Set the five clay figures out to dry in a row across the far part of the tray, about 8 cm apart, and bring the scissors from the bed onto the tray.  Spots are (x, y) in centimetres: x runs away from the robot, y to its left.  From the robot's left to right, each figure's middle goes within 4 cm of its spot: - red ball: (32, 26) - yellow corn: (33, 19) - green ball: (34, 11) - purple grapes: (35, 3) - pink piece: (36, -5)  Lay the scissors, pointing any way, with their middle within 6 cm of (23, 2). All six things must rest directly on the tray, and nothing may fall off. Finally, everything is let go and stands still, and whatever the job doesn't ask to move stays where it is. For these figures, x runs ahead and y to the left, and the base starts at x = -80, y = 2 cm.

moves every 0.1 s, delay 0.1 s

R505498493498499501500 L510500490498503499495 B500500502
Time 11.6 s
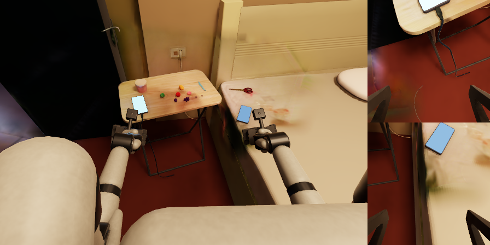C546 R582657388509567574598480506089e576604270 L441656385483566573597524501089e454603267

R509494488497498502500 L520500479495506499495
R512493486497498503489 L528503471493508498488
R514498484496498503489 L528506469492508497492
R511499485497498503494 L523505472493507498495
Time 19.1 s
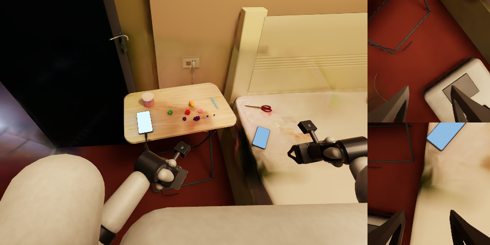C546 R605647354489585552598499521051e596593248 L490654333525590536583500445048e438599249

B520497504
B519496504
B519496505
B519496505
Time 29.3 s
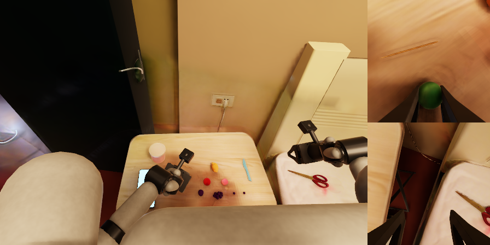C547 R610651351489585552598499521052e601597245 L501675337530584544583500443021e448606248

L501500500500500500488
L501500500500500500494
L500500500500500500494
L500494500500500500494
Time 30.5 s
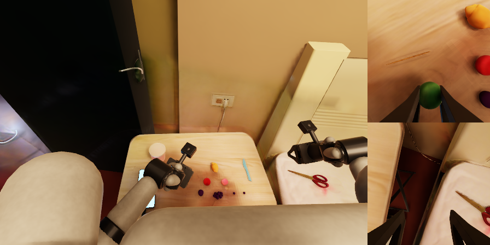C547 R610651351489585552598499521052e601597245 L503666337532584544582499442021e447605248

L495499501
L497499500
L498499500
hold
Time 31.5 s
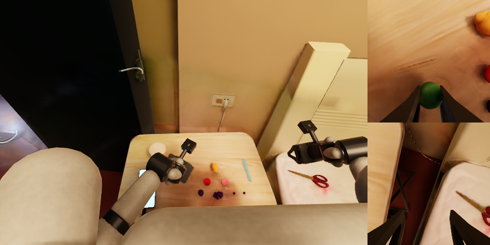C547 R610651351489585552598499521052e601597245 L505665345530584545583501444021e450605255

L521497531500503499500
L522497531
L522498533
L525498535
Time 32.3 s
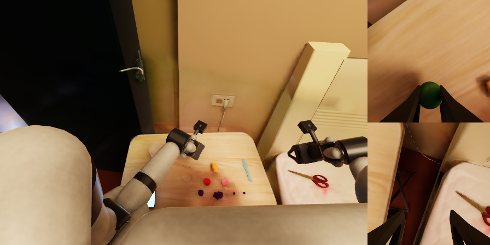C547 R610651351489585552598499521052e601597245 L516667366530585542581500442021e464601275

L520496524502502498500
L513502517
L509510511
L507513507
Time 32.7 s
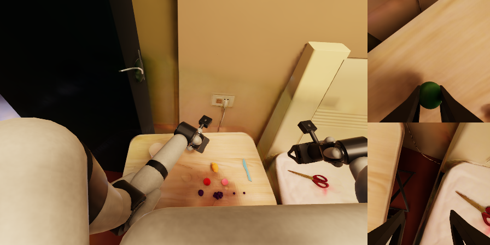C547 R610651351489585552598499521052e601597245 L520669374531585544581501441021e470597282

L509508507
L509504508
L507504507
L507504505
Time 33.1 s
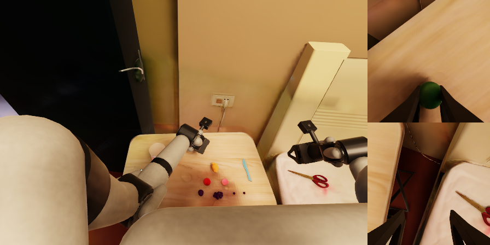C547 R610651351489585552598499521052e601597245 L521672376531584544581501441021e474596285

L507504504
L507504505
L506502504
L506500503
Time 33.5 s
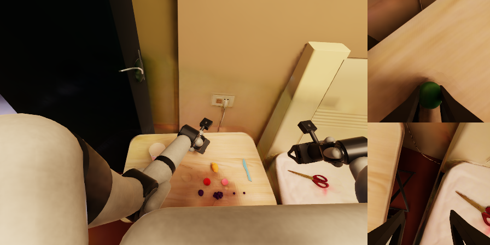C547 R610651351489585552598499521052e601597245 L522675377531584544581501441021e476595287

L505499502
L504499501
L504498501
L504499501
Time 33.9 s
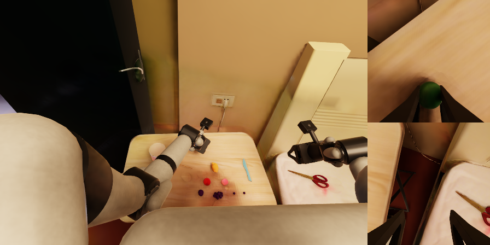C547 R610651351489585552598499521052e601597245 L523675377531584544581500441021e477594287

L503499501
hold
hold
hold
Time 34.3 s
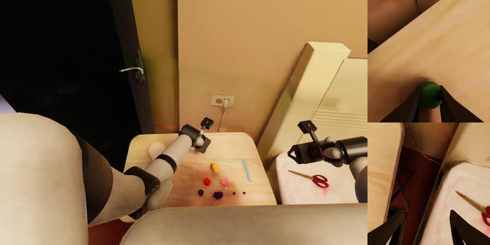C547 R610651351489585552598499521052e601597245 L523674378532584544580500440021e477594288

L500500500500501500523
L500500500500501500523
L499500500500500501516
hold
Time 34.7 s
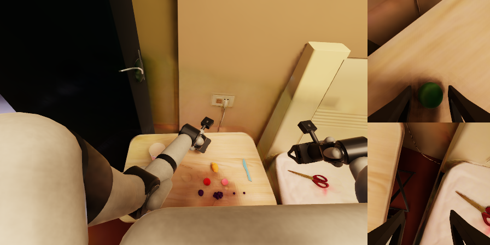C547 R610651351489585552598499521052e601597245 L523674378533584544580500440043e477594288

L499501499
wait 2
L496491494
L493482489
L491476479500497500500
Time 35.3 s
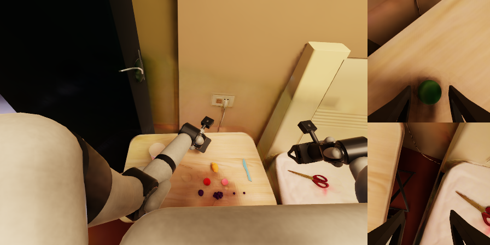C547 R610651351489585552598499521052e601597245 L523669377533583544580500439043e474596285

L490480467498494501500
L499489459498494501509
L505495459499494500509
L507498461498495500506
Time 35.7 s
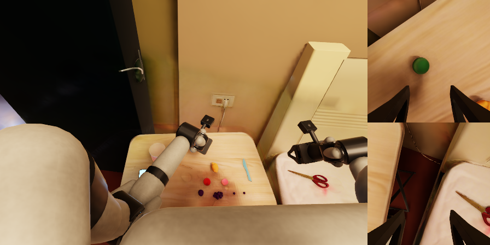C547 R610651351489585552598499521052e601597245 L523661365529584547584501446051e469602274

L509500462498495500505
L510501466499495500505
L511502468498495499500
L508502475498496500500e517511472
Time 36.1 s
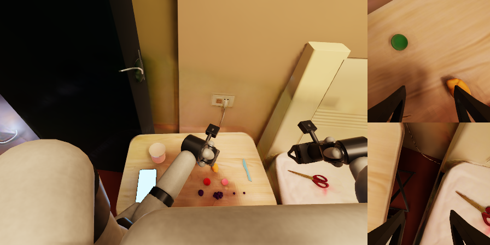C547 R610651351489585552598499521052e601597245 L526662352525585547588501452055e472608263

L508502484500497500500e520509476
L512505487499497498500
L511507488499498498500
L508504492500498499500
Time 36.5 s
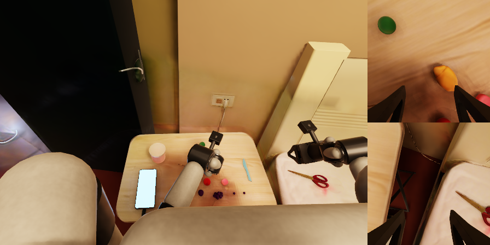C547 R610651351489585552598499521052e601597245 L529663347523585547589500455055e478611256

L505504494e514503488
L505505493499498500500e514502488
Re501499501 L507503493498499498500e506501495
L505502495499499498500
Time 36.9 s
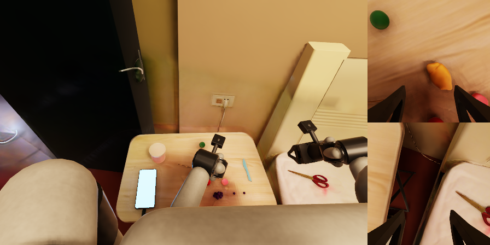C547 R610651351489585552598499521052e601597245 L531665345522585547590500457055e482611253

Re501499501 L501502497e498500500
L503503496500499500500
L502503496
L502502498
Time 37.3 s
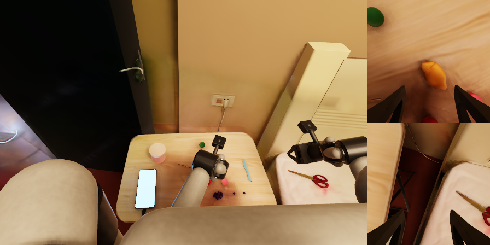C547 R609651351489585552598500521052e601597245 L531665344522585547591500458055e482611253

L501501498
L501501498
hold
hold
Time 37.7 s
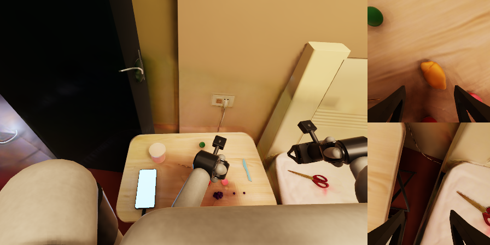C547 R609651351489585552598500521052e601597245 L531666344522585547591500458055e482611253

hold
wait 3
L504509504
Re501499501 L504509504e501499506
L505514507
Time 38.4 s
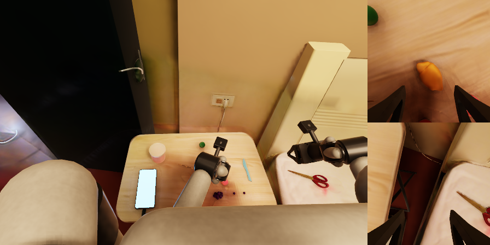C547 R609651351489585552598500521052e601597245 L534669343523586546590499457055e483611254

L504511513
L503512512
L501507511
L500505510
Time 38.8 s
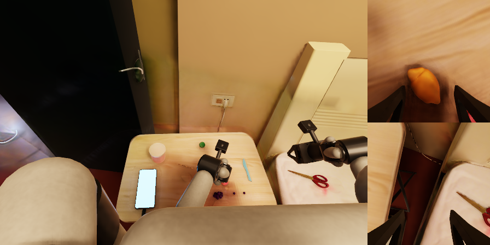C547 R609651351489585552598500521052e601597245 L535674346522586547591500458055e484610257

L500503508
L501502506
L500500506501500500494
L499499505501500500494
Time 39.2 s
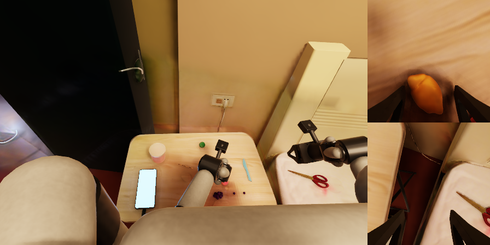C547 R609651351489585552598500521052e601597245 L535676347522585547591500458053e485610258

L499499504501500499488
L498499504500500500488
L498499503500500500488
L498499502500500500488
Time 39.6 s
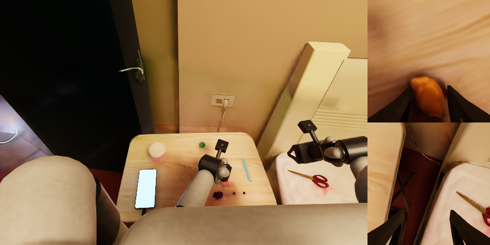C547 R609651351489585552598500521052e601597245 L535675348522585548591500458035e485610258

L499499502500500500488
L499499502500500500488
L500499502500500500488
L500499501500500500494
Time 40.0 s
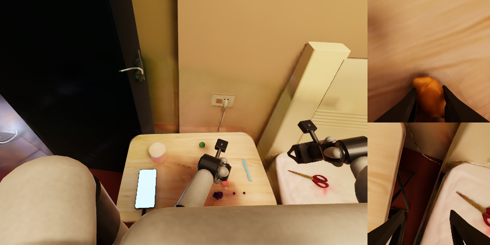C547 R609651351489585552598500521052e602597245 L535675349522585548591500458027e485610258

L500500500500500500494
L500494499500500500494
L500487499500500500504
L500478500
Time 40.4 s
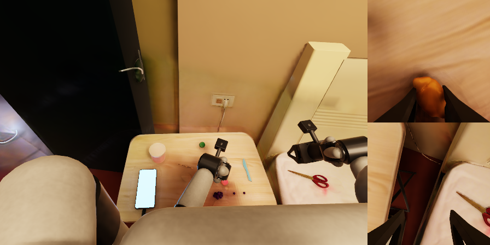C547 R609651351489585552598500521052e602597245 L535673349521585548591500459027e485610258

L501474498
L501483498
L500495498
L499501497
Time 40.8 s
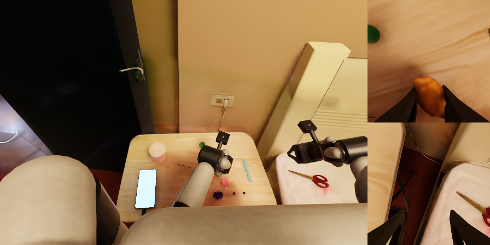C547 R609651351489585552598500521052e602597245 L535665350523584549591500458027e485610258

L499502497
L499502497
L499502497
L500502497
L500501498
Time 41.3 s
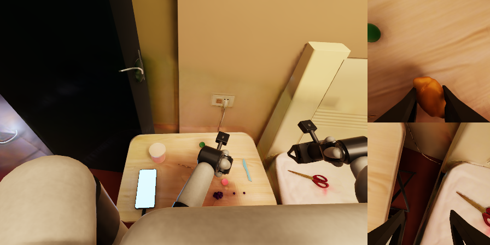C547 R609651351489585552598500521052e602597245 L535666349522585549591500458027e485610258

hold
hold
hold
L491497509500503500500
L482494519500505500500
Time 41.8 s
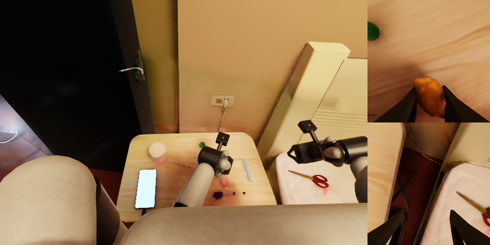C547 R609651351489585552598500521052e602597245 L535667349522585547590500457027e483609260

L474492530501506500500
L472491535502506500500
L478495528501506500500
L477499526500506500500
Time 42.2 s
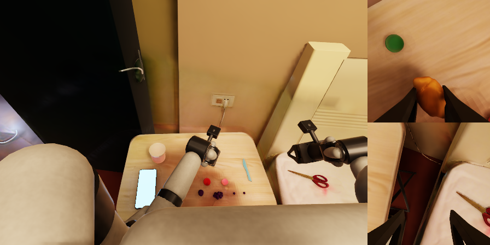C547 R609651351489585552598500521052e602597245 L524665359525585546587501450027e475607267

L477499529500507499500
L474497532501506500500
L474498533502506500500e486486522
L478500530501506499500
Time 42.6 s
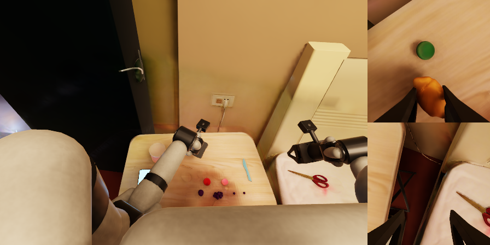C547 R609651351489585552598500521052e602597245 L515666368530585543582500443027e468602275

L478501527501506500500
L484498521501504500500
L489502516502503500500
L494508511
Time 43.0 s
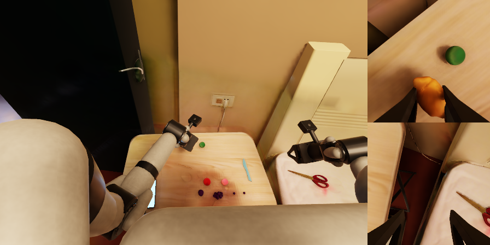C547 R609651351489585552598500521052e602597245 L509667375532585541579500439027e466598280

L495511508
L498506509500502499500
L501500510
L500499510
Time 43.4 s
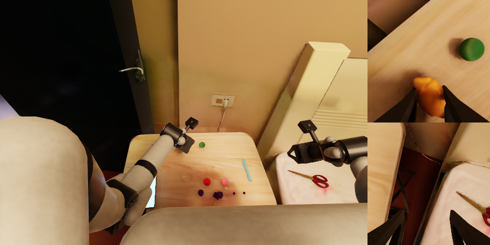C547 R609651351489585552598500521052e602597245 L506673376532586540578500438027e466597282

L500501508
L500502507
L500501508
L501498508
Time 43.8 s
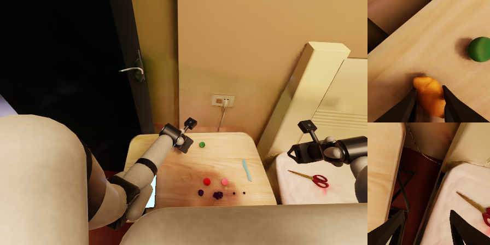C547 R609651351489585552598500521052e602597245 L504675378532586540578500438027e467596284

L502496506
L502496504
L502496504
L502496504
L502496504
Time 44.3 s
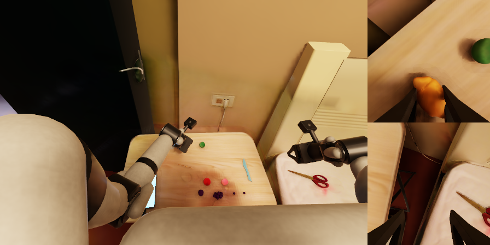C547 R609651351489585552598500521052e602597245 L505675378532586540578500437027e467596284

L502497504
L501498503
hold
hold
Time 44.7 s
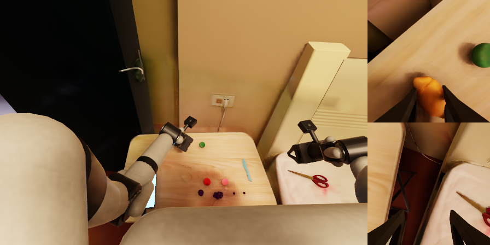C547 R609651351489585552598500521052e602597245 L505674379533585541578500437027e467595285

hold
L500500500500501500525
L500500500500501500525
L499500500500500500517
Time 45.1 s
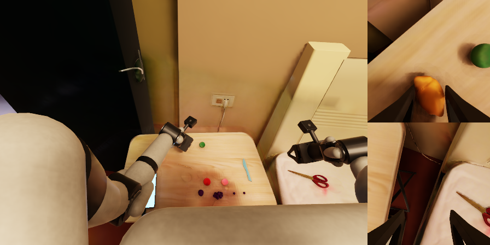C547 R609651351489585552598500521052e602597245 L505674379533585541577500437049e467595285

hold
hold
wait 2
L496490493
L491479488
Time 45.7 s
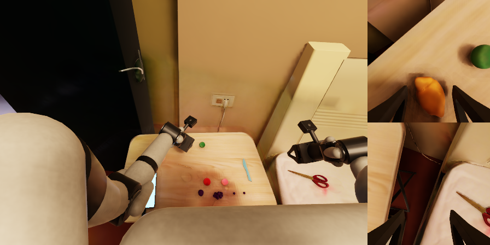C547 R609651351489585552598500521052e602597245 L505672379534585541578500437051e465596283

L492474473499502501500
L495478459498503503500
L503489454497504503500
L506497458498503502500
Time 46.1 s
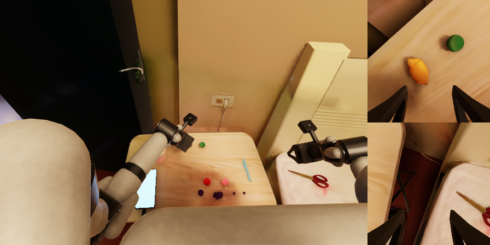C547 R609651351489585552598500521052e602597245 L505662367534586539575500433051e457599275

L508499461498502502500
L506500474
L507501475498501501500
L509499470499502502500
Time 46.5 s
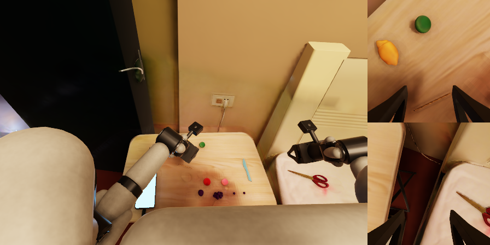C547 R609651351489585552598500521052e602597245 L508661356534587536573500432051e453601268

L513499462498503502500
L509503472
L507502475499501501500
L509499471499502502500
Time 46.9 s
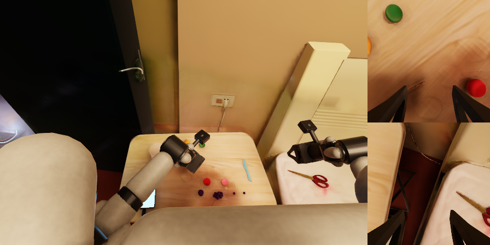C547 R609651351489585552598500521052e602597245 L513660346534588534571500429051e452603263

L512500466498503502500
L508502474
L505505483
L506507487500501502500
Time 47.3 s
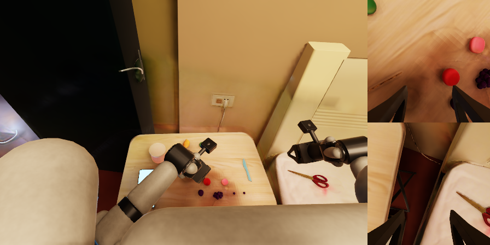C547 R609651351489585552598500521052e602597245 L517661336534589531569500427051e452604258

L508508486
L506505491
L503506493500500501500
L505506492
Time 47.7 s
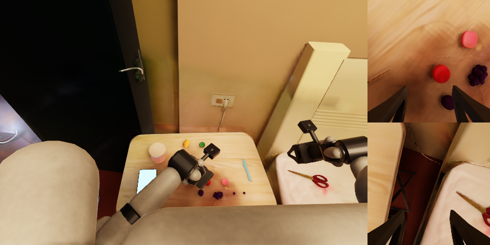C547 R609651351489585552598500521052e602597245 L520663331533589530567499426051e453605257

L504505494500501501500
L505505494e501500501
L505504495
L504502497
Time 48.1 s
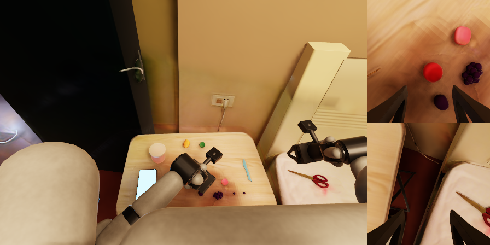C547 R609651351489585552598500521052e602597245 L521665329533590529567499426051e453605256

L502501499
hold
hold
hold
L506510503
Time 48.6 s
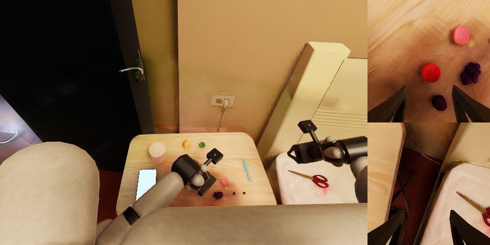C547 R609651351489585552598500521052e602597245 L521665329533590529567500426051e454606256

L510520505
L509519506
L507513506
L505508505
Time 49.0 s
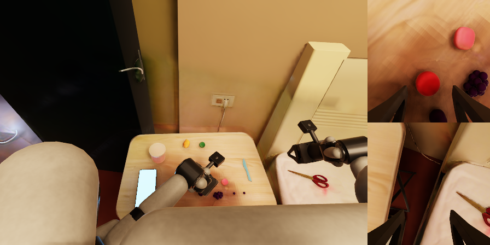C547 R609651351489585552598500521052e602597245 L525672330533590529567499426051e457606257

L503506505
L502504505
L502503505
L501501504500500501494
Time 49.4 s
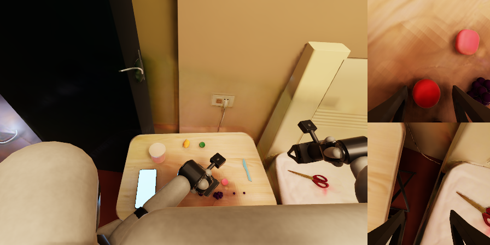C547 R609651351489585552598500521052e602597245 L526675331533590529567499426051e459607258

L500499503500500501494
L499498503500500500488
L499499501500500500488
L499499501500500501488
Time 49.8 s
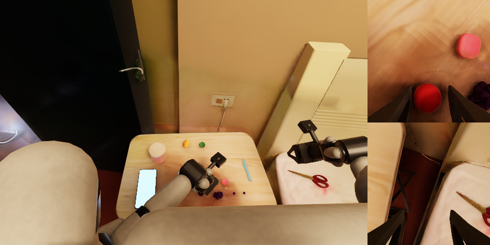C547 R609651351489585552598500521052e602597245 L526675332533590529567500426034e460607259

L499499501500500501488
L499499501500500500488
L500500500500500500488
L500500500500500500488
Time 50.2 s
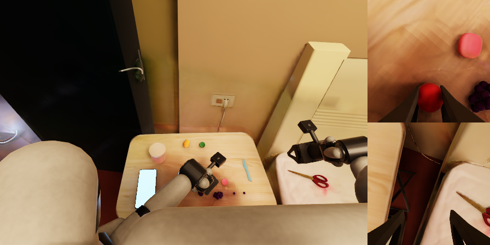C547 R609651351489585552598500521052e602597245 L526675332532590529567500426023e460607259

L500500500500500500494
L500500501500500500494
L500493501500500500494
L500487500500500500504
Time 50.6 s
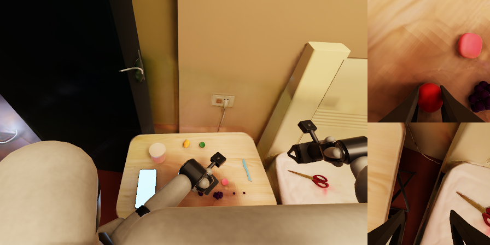C547 R609651351489585552598500521052e602597245 L526675332532590529567500426023e459607259

L500477501
L500473499
L500483499
L501494499
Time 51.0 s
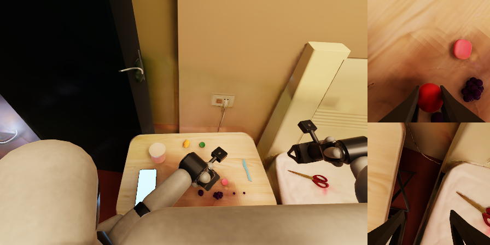C547 R609651351489585552598500521052e602597245 L526665333533590530567500426023e459606259

L500500498
L499501497
L499501497
L500501497
L501500499
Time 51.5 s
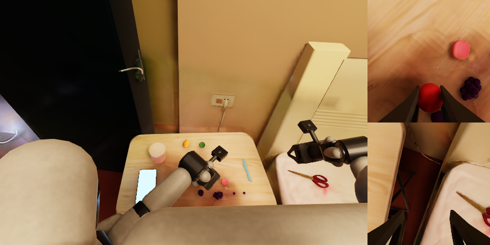C547 R609651351489585552598500521052e602597245 L526666332532590529567500426023e458606259

hold
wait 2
L492498511500498500500
L485496523500497500500
L479495533501496500500
